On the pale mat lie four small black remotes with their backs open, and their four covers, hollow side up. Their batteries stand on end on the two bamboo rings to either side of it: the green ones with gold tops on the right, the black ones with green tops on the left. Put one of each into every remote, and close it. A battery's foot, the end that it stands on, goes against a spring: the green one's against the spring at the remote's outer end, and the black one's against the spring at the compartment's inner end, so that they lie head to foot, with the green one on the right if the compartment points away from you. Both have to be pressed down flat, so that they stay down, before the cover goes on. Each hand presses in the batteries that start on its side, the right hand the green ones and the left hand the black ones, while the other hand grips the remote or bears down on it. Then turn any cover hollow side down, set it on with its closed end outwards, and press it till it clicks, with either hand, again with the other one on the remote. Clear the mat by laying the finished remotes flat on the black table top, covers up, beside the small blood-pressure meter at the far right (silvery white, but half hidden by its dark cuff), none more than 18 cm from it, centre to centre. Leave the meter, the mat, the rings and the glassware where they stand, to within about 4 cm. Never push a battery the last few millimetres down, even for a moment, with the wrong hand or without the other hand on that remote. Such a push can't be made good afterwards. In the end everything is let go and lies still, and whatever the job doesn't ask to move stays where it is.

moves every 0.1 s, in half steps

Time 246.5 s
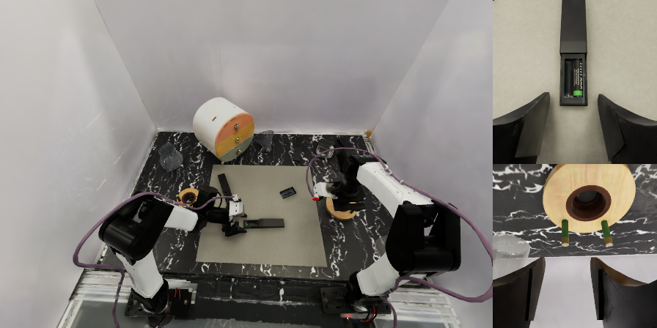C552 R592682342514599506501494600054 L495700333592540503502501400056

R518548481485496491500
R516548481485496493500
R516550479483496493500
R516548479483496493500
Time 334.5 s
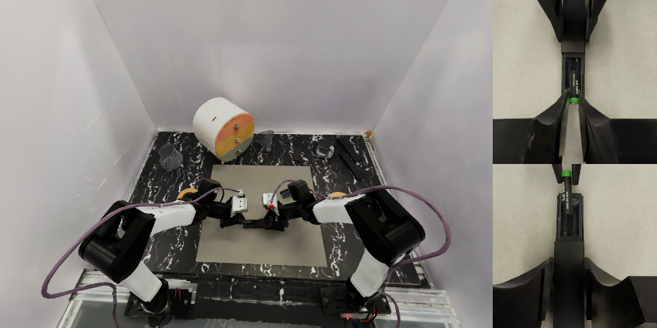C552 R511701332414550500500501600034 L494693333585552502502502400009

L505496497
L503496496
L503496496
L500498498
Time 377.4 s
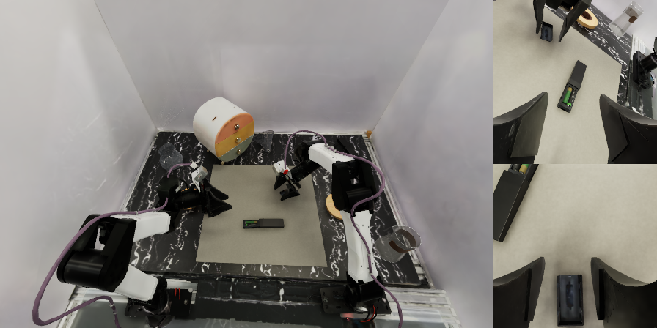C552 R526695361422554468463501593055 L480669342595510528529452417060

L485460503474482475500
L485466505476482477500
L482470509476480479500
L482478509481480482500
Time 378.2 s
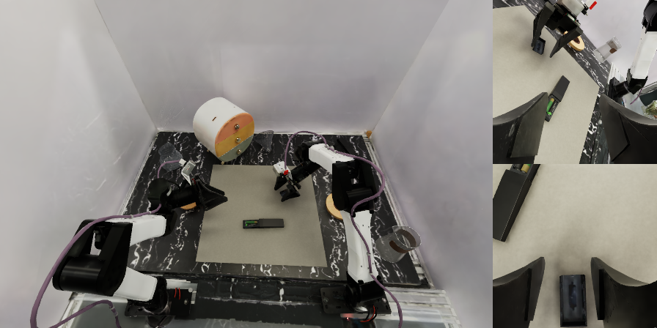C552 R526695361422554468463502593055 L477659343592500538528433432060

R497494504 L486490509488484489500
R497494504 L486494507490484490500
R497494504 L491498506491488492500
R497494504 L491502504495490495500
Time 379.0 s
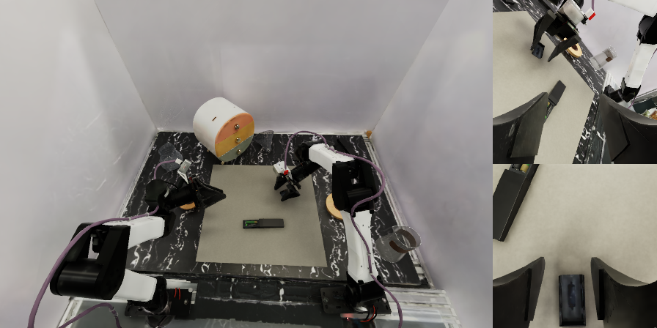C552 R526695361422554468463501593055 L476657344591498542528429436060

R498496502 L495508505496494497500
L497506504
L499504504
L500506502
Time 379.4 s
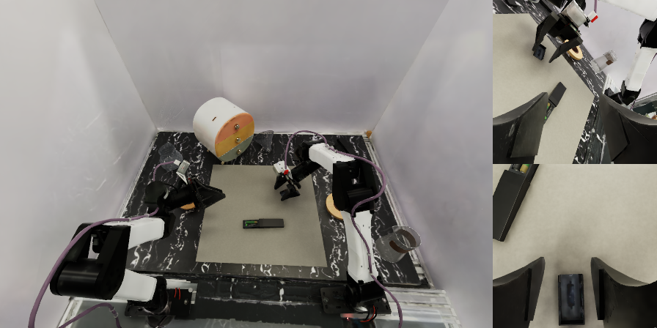C552 R526695361422554469463500593055 L475657344590497544529428437060

L500506502
L500506500
L500504500
hold
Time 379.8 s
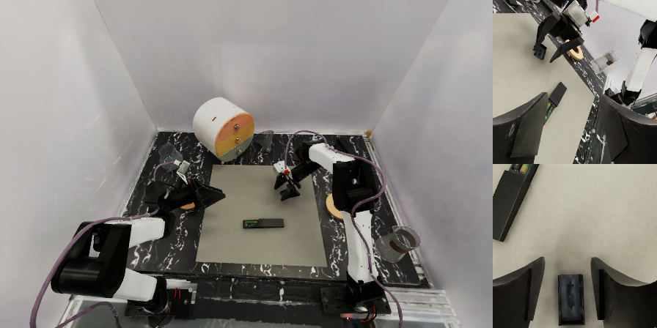C552 R526695361422554469463500593055 L475658344589497545529427438060

hold
R506508501501498494500
R513514505502498488500
R524526511506498479500
R538538516511496467500
R543540519513496464500
R543540519511496464500
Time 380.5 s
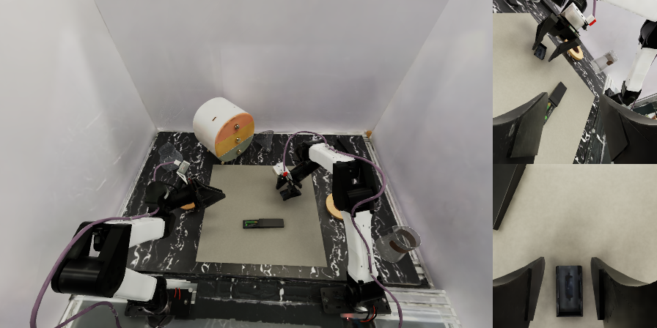C552 R529698363427562470461499592055 L475658344589497545529427438060

R534530513508498471500
R527522509505500476500
R521516506503500482500
R517512505501500486500
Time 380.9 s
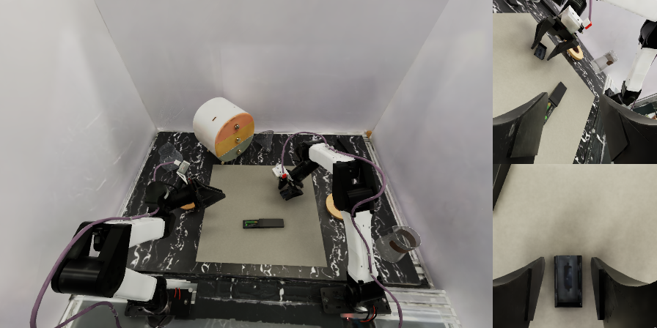C552 R531700364432567471461500592055 L475658344589497545529427438060

R514510503500500488463
R512508502500500490463
R512508502500500490473
R512508502500500490486
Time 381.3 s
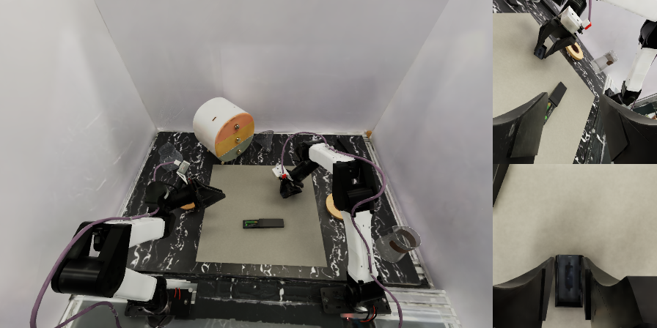C552 R532700364432568471461500592033 L475658344589497545529427438060

R510508502500500492486
R510506502500500492486
R509496504502500492490
R507484504503500495490
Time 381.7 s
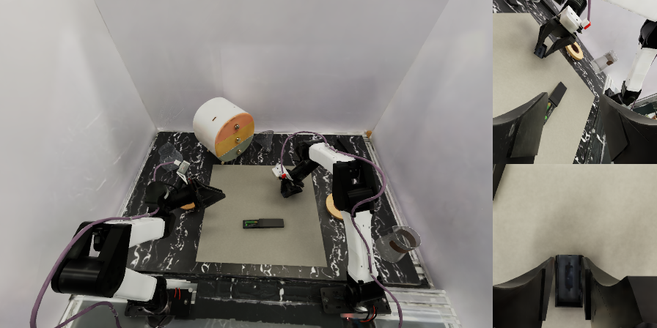C552 R533700365434570472461500592033 L475658344589497545529427438060

R506470501500500498490
R502458500499502504490
R493446496490510510490
R485442493483516515490
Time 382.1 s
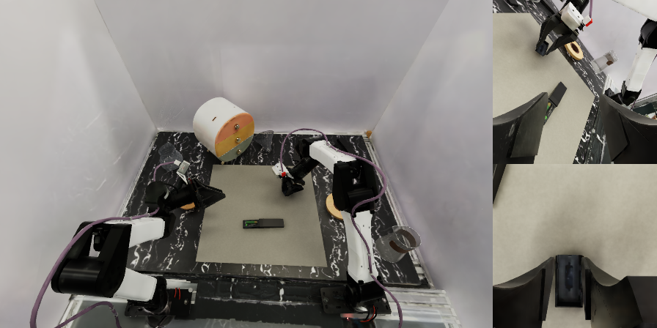C552 R534698365436571472461502592033 L475658344589497545529427438060

R477444491473526523490
R469446490466532530490
R465446489462538535490 L504500501498498498500
R461442490460540537490 L508500502495496495500
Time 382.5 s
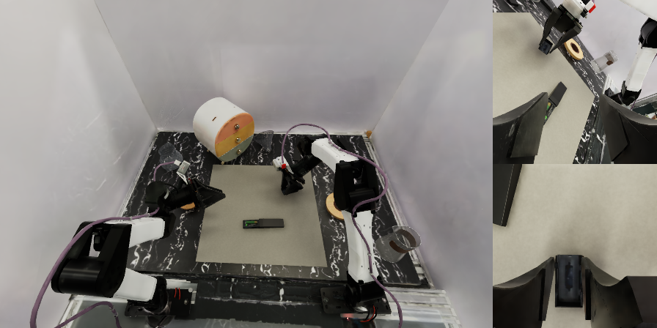C552 R531693365428564472473511596033 L475658345589498545529427438060

R459442492460542539490 L515502505488490489500
R456444493459542541490 L521500508481484482500
R456444493459542541490 L529498510474478477500
R458444498461542543490 L534494515471472470500
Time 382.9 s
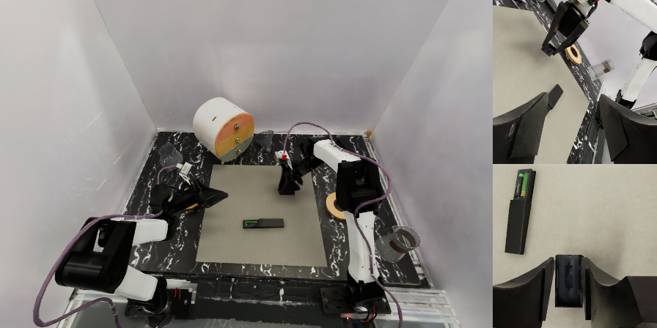C552 R527688363417551476490528596033 L478660345586498551528419449060

R459442502463542544490 L533488519470468468500
R458442504465542544490 L532486525469464463500
R458438508467540544490 L528484526469464463500
R455436510469538545490 L525482527469462461500
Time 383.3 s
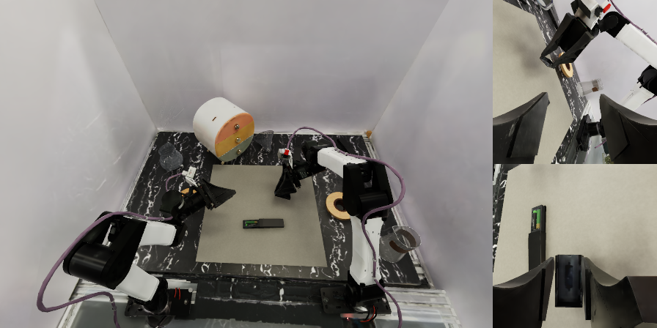C552 R523685360408538487507547588033 L484662347578498563523408469060

R456434516469538545490 L525482527469462461500
R458434516471536545490 L525480527469460461500
R458432518473534546490 L523476529471462462500
R459430512473534546490 L520472533475464462500
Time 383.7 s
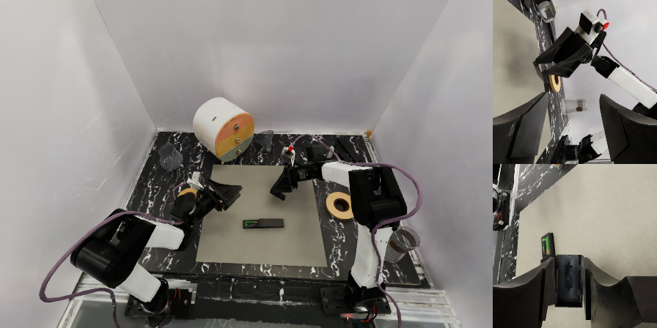C552 R519682362404526502518561577033 L489662349567499574513402488060

R460426506468536547490 L511480529478468467500
R459422500466538546490 L507488524479472473500
R456416495466540546490 L504482519488480479500
R458412496466544546490 L504480513495486485500
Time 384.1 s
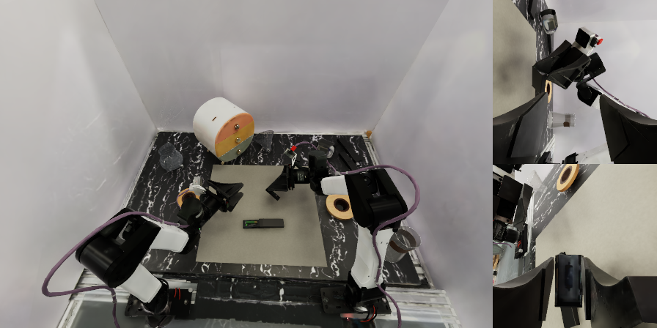C552 R515680362402516514522576561033 L490664352558503582505400500060

R460410496468546547490 L502476511500492488500
R465408499473546546490 L505476507504496491500
R471410504477542542490 L507476504504500493500
R476414507480540539490 L510476502505500493500
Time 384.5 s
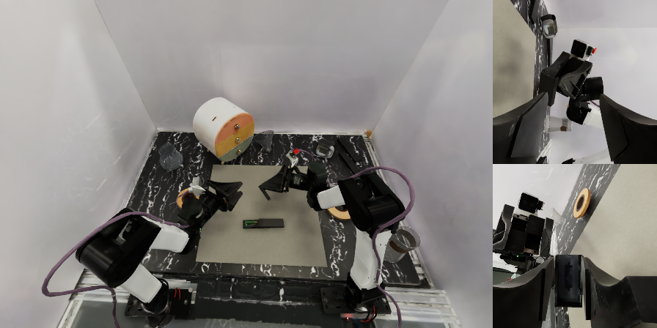C552 R510673362406506533519590539033 L489664352555503583503400501060

R478424506479540535490 L510476502505500493500
R481434502477540532490 L508478502505500495500
R484442501475540532490 L504482503505500497500
R487448502478538530490 L500486502
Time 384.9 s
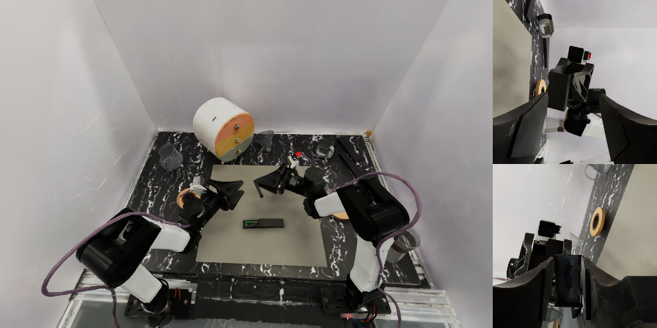C552 R505666362413502549514597520033 L490662353555501583501400501060

R493456505485532526490 L500490500
R497460505489528522490 L498492500
R499462504492524519490 L498492500
R498464500492522519490 L500492500
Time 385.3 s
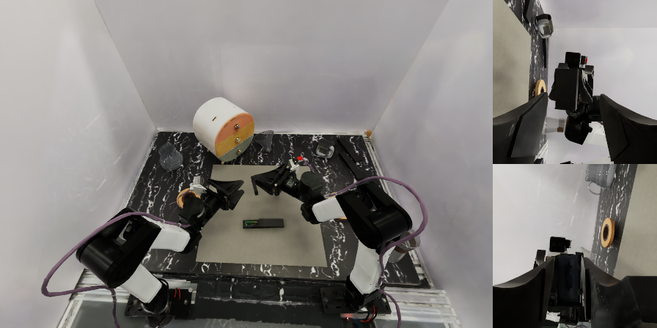C552 R504663363420501560508599508033 L490662353555501583501400500060

R497468495495518515490 L500492500
R497478495491518515490 L500494500
R496488497485520513490 L498494500
R498494498488516510490 L498494500
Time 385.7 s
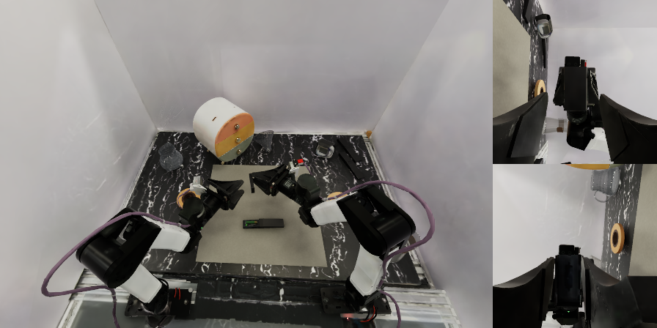C552 R502661363426502567502600500033 L490662353555500583501400500060

R501494496495510507490 L500496500
R507494497501506504490
R507494495504504503490
R505492493505502503490
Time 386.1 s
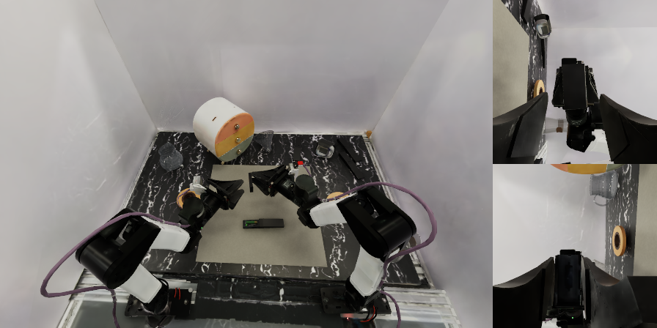C552 R502661363428503570501600496032 L490661353555500583501400500060

R504492491505500503490
R504490491507500504490
R501484494509498504490
R499480496509498504490
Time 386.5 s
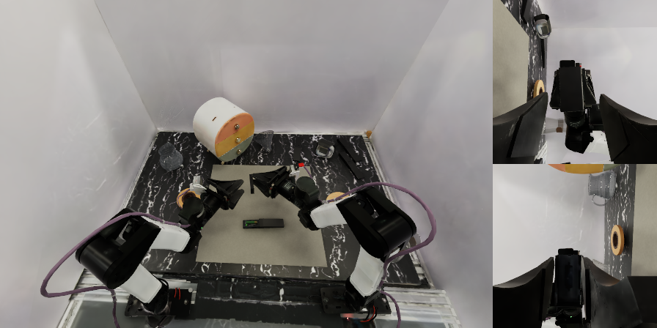C552 R503662362429503570500600497032 L490661353555500583500400499060

R498484498507498504490
R498490498
R498496500
hold
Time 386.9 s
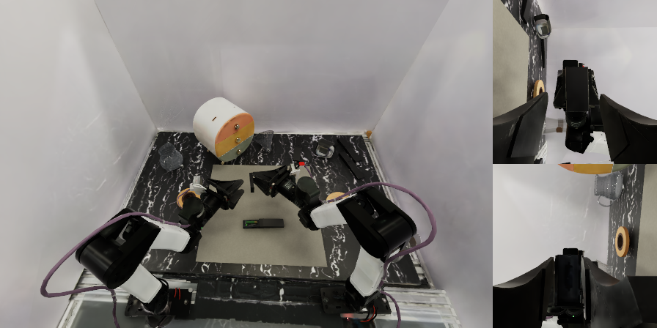C552 R503660362429500570499600499032 L490661353555500583500400499060

R498504500
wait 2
L504500499
L510500500
L522500500
L535502499
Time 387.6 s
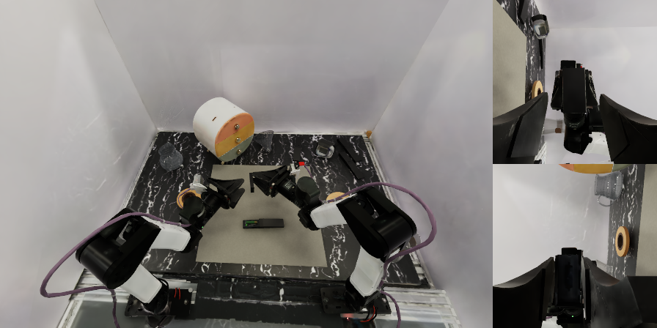C552 R503660362429500570499600500032 L492659353556498583500400498060

L541508498
L539518500
L528528503493498503500
L522530504493496505500
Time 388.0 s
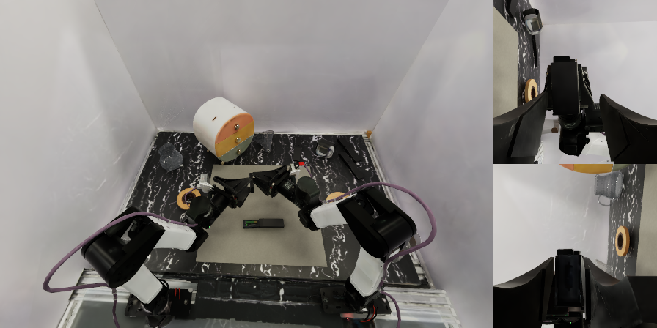C552 R503660362428500570499600500032 L497658352557496582499400496060

L514528503493498505500
L510524502493498503500
L508524502493498503500
L506526501493498505500
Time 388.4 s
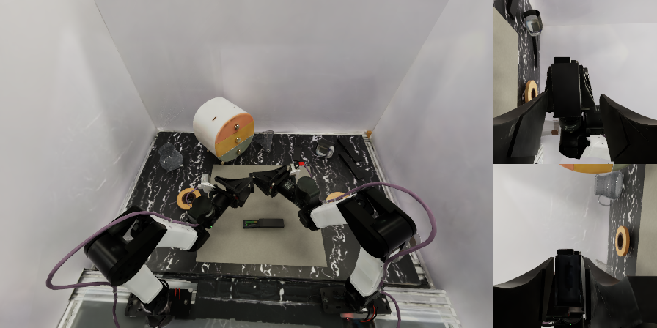C552 R503660362428500570499600500032 L498658353556496583499400496060

L506526499493500505500
L506526499493500505500
L504524499493500503500
L504520501
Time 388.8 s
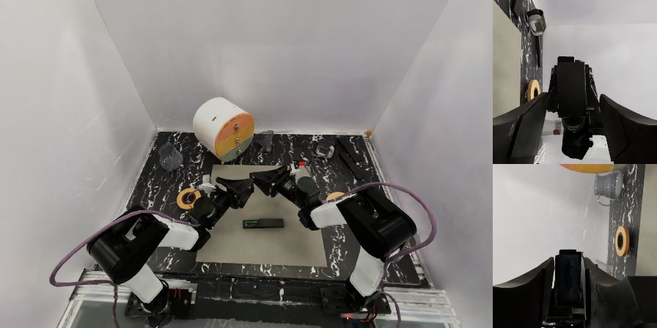C552 R503660362428500570499600499032 L499659353556498583499400498060

L502512500498500502460
L500504500498500500460
L500500500500500500470
L498502500498500502486
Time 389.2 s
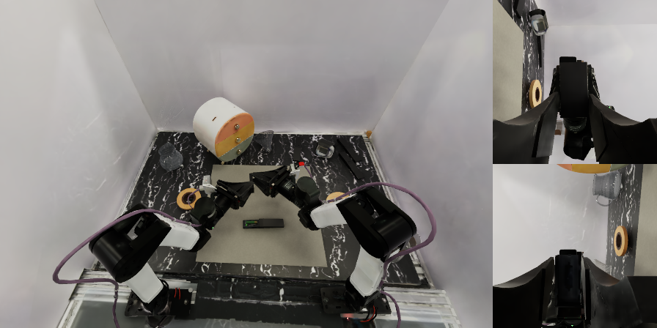C552 R503660362428500570500600499032 L499661353556499583500400498034

L498502500498500502486
L500502500498500502486
R500498500500500500525
R500498500500500500525
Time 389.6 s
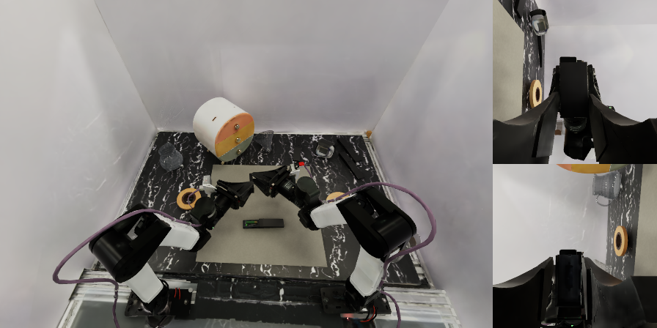C552 R503660362428500570500600499045 L499661353555500583501400499034

R500496500500500500521
L500492498
L500486498505500497490
L500484498505500495490
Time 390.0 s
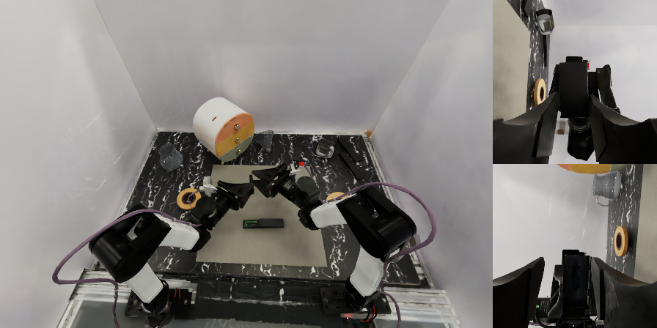C552 R503660362428500570500600499056 L499663353555502583502400501034

L500486498505500497490
R508498500 L494480501505500495490
R516498501500502500500 L489476502507498495490
R529498496 L484478501507500495490
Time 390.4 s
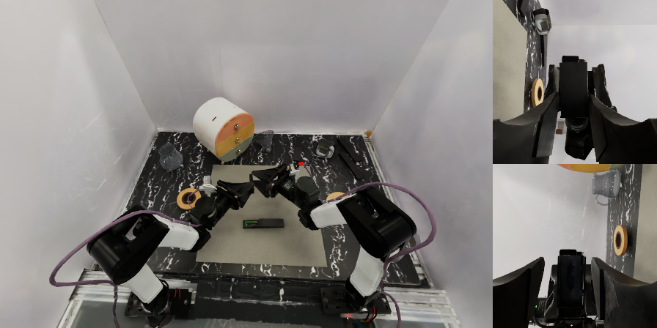C552 R503660362428501569500600499056 L499661353556500583501400500034

R540498492 L477484502505500497490
R554500484502500498500 L473496501506502501490
R560506477505498497500 L472508498509506506490
R547512469514490491500 L475526493513514515490
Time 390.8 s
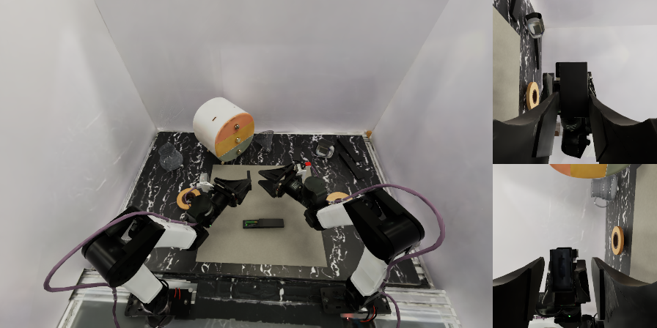C552 R509660362429502570500600498056 L497658354555497583499400497034

R535514466521486486500 L482542488516520524490
R518516463533478480500 L491546486522528531490
R506522458540474475500 L499548485527532538490
R500526461547472470500 L502548482533536541490
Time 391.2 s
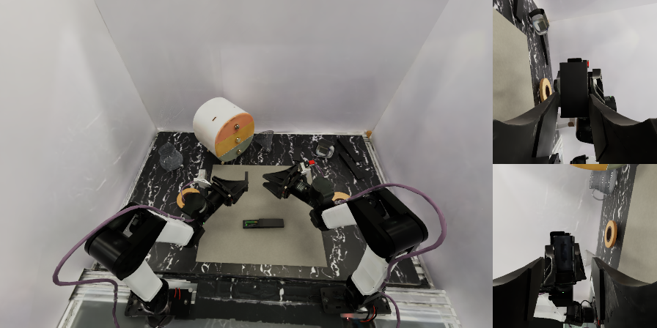C552 R512661359423499563507599510056 L494661354563495577511402486034

R497534465547472469500 L502544480535538540490
R499540465547472467500 L503540482537540540490
R500538467547472467500 L503538484537540540490
R500536469549472467500 L503536484539540540490
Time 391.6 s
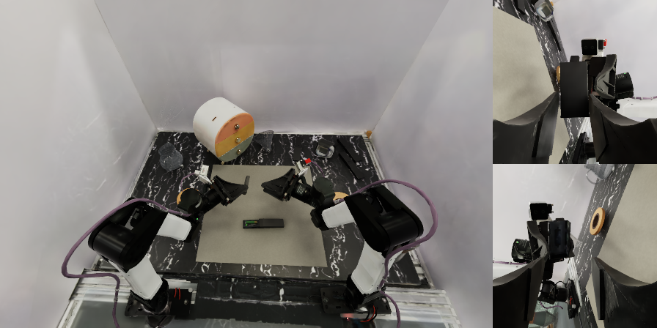C552 R511665355415499553516595527056 L494664353574496567522407470034

R498538469549472469500 L502544482537540540490
R498534471551472469500 L500554482532538543490
R499530473551472469500 L498558481530538543490
R499532475551472467500 L497556483530538543490
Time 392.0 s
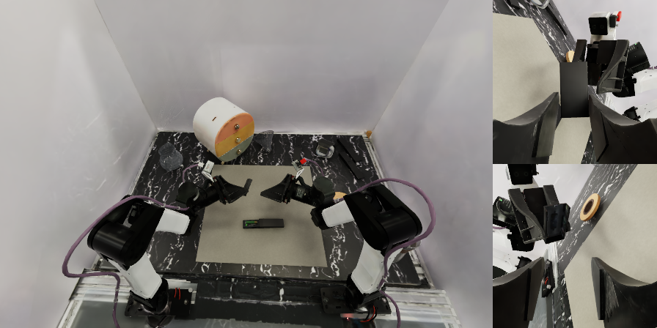C552 R510669350408501539523582552056 L494665352586498552531422446034

R499538475547472467500 L495554483530538543490
R499540473545472466500 L493556482530536543490
R500538471545470468500 L491556482528536542490
R498534469547470469500 L489554482530536543490
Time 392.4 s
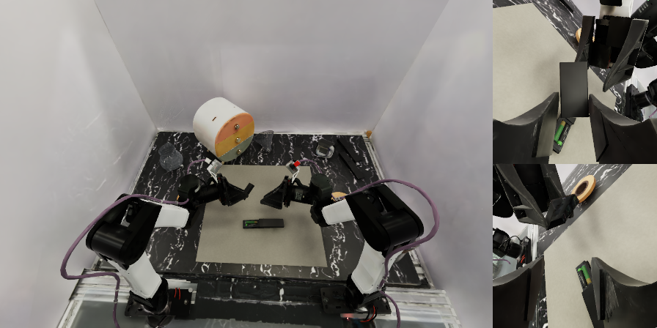C552 R510674347404507529525569567056 L495670351592506540534436431034

R498534469547470469500 L489548482531536541490
R498536467545470468500 L490546480531538541490
R498538467545470468500 L489550475529538540490
R497540465543468468500 L487552475527538540490
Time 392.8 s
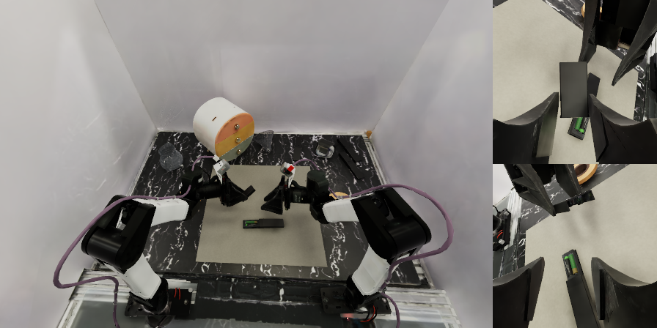C552 R509678344403517518524547585056 L495673351594519527532459415034

R499542465543468468500 L487554473525538540490
R499544463541468467500 L485556471525538540490
R501544462541468467500 L485556471523538539490
R501544462541468467500 L487558465521540539490
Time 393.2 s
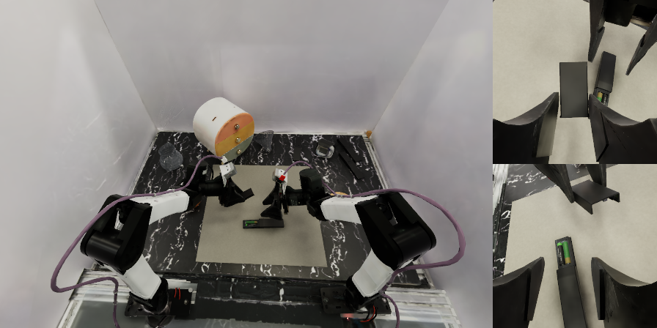C552 R508683340404528508516526595056 L493677351593533518525480405034

R503544464541470467500 L489560463521540539490
R504542468539474469500 L487564463519538538490
R508540471534476472500 L484566466517534538490
R508530479527482479500 L483562470508524530490
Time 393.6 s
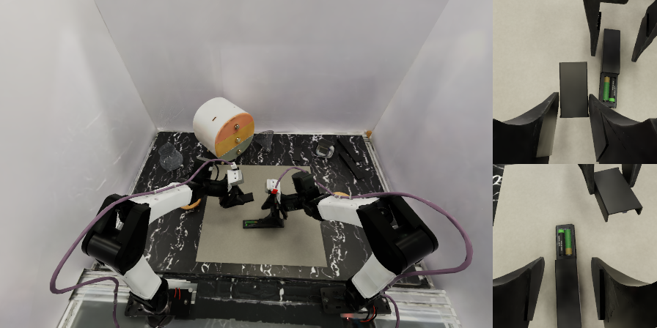C552 R508688335408539502505509599056 L493680350589545510511499401034

R509524485518488483500 L483558470499518524490
R509520487513492488500 L485554471494514519490
R509518485508492489500 L487550473493512517490
R507518485506492491500 L491546474493512515490
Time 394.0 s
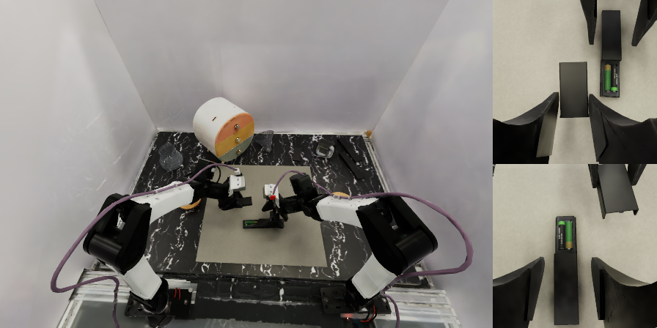C552 R509691334410544500502503600056 L492683348585552507506505400034

R507520483504494491500 L491546476491512515490
R505516485504494493500 L492540478490508510490
R505512487501496494500 L494536480488506508490
R505510487 L494532478487504506490
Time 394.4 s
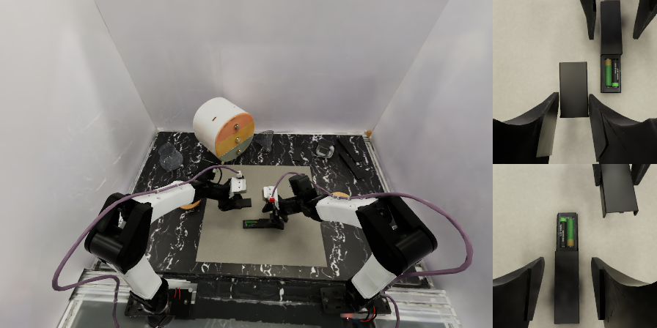C552 R509692334411546500500501600056 L491685348583555506503507400034

R504510489 L494532478487504506490
R504508489 L496530479485504505490
R504508489 L496530479485504503490
R504508489 L496528481485502503490
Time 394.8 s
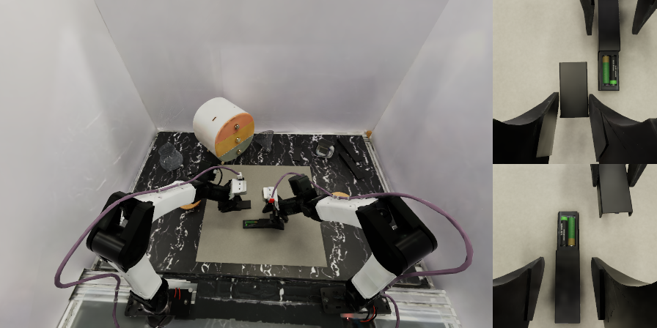C552 R509692333412547499500501600056 L491687346582557504502504400034

R504506491 L499516485490502500490
R504504493 L500504490
R503504495 L501500494
R503502496 L503498495
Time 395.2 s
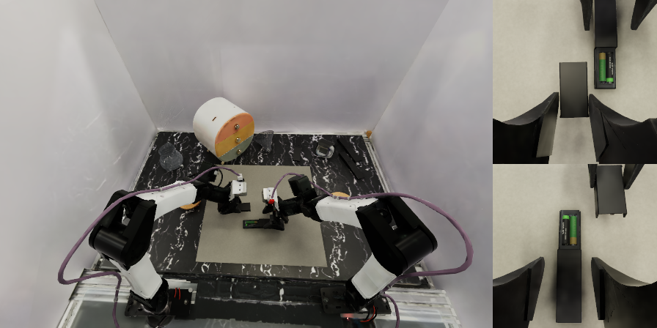C552 R509692333412547499499501600056 L490689345582558502502501400034

R503502496 L503498496
R503502496
R501504496
R501504496
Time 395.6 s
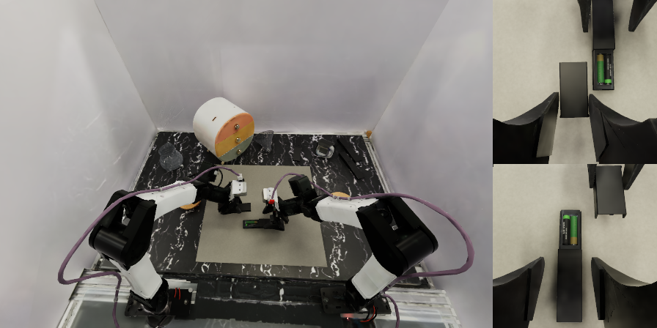C552 R509693332412547499499501600056 L491689345582557501501501400034

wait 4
R500504502 L501498496502500500490
R500510502 L504494493504500501490
R498520502 L507498483
R497528504 L512502472504500503490
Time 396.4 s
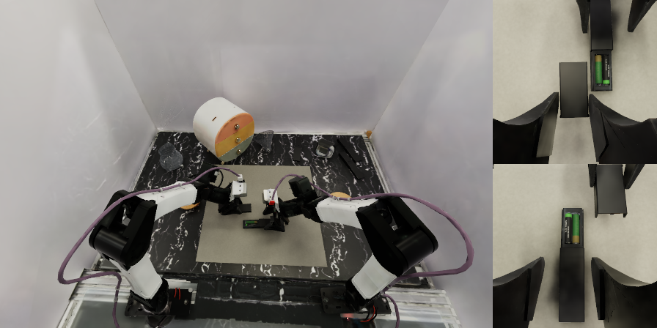C552 R510693332412547499499501600056 L491690343582557500500500400033

R497534504 L513502464
R497540505 L515496466507498504490
R497536505 L516494473509496504490
R497532505 L514494478511494506490
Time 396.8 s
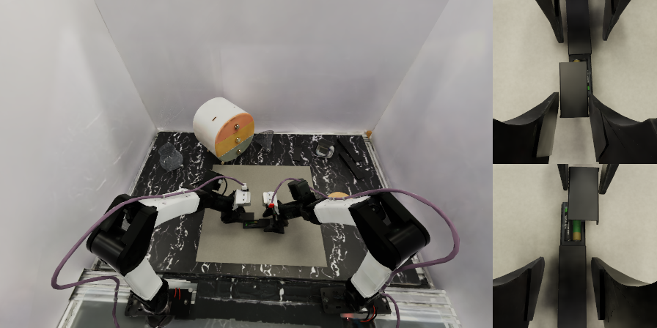C552 R510697332412548498499501600056 L494691337582557496497498400033

R497522505 L513500484509492506490
R497518505 L510504490509492506490
R499514506 L506506499509492504490
R499512504 L505508507507492504490
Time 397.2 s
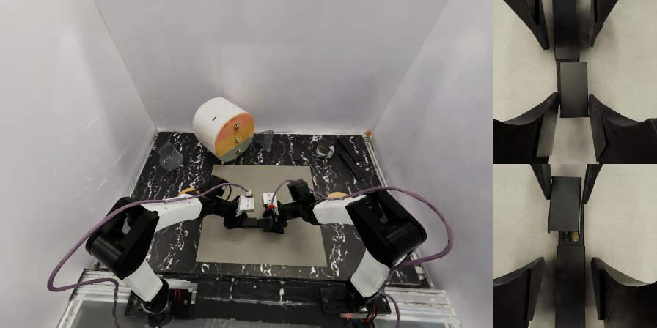C552 R509699332412547499499500600056 L496694332581559496496498400033

R500512502 L502508511507492504490
R500512502 L502508513505492503490
R500512502 L502514509505492503490
R500512502 L503522507503492505490
